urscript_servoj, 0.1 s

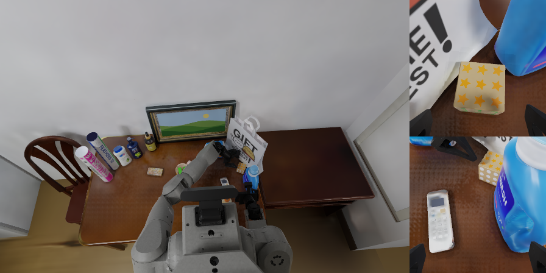R joints 38 -4 -3 137 -6 -47 0, 359 -239 177, 78 1 -63, 0 -100 -2, 89. L joints 48 -1 -60 -43 1 0 68, 596 -240 89, -27 -70 -66, -93 37 0, 79. Camera -86 16 1476, 55 -3 -83, -8 -100 -2
servoj([0.6701, -0.0629, -0.0511, 2.3893, -0.1086, -0.8286, -0.0077]) # right
rq_move(2) # right
servoj([0.8303, -0.0109, -1.0537, -0.7492, 0.0257, 0.0049, 1.1811]) # left
rq_move(30) # left

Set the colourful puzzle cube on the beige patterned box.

servoj([0.8294, -0.0136, -1.0540, -0.7502, 0.0258, 0.0072, 1.1793]) # left
rq_move(25) # left
